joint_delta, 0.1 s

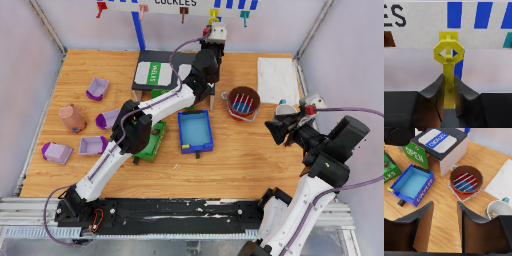R joints -38 37 45 -40 -67 -31, 222 -288 261, 82 53 -21, 54 -84 0, 36. L joints -47 149 132 39 -41 14, 562 -120 279, 96 -6 27, -7 -100 1, 15. Camera -112 -39 855, 46 -1 -89, 0 -100 2

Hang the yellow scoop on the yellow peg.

R500500500500500500499 L503513509493504498485
